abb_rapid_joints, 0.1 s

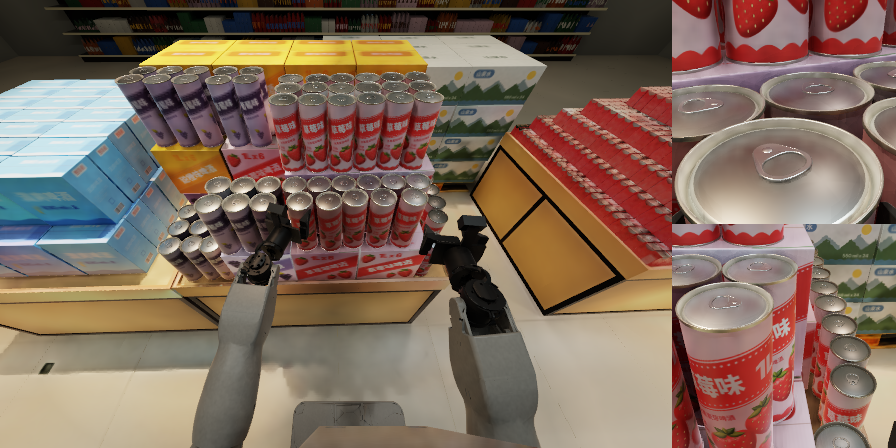R joints 16 -2 4 135 -3 -40 -12, 508 -215 251, 97 -10 -21, -10 -100 0, 89. L joints -5 10 -2 -111 10 15 14, 621 175 201, 94 -34 0, -34 -94 0, 74. Torso joints -205. Base. Camera 160 60 697, 63 0 -77, 0 -100 0
T_ROB_R: MoveAbsJ [16.1,-1.5,4.1,134.7,-2.6,-40.5,-11.6], vmax, fine, tool0;
T_ROB_R: g_MoveTo 89.1;
T_ROB_L: MoveAbsJ [-4.8,10.2,-2.4,-110.9,10.4,15.4,13.7], vmax, fine, tool0;
T_ROB_L: g_MoveTo 73.7;
Set_torso [-205.0];
Set_base [0.0,0.0,0.0];

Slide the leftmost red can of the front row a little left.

T_ROB_L: MoveAbsJ [-4.7,10.2,-2.4,-111.0,10.4,15.4,13.7], vmax, fine, tool0;
T_ROB_L: g_MoveTo 58.3;
Set_base [-0.1,0.0,0.0];
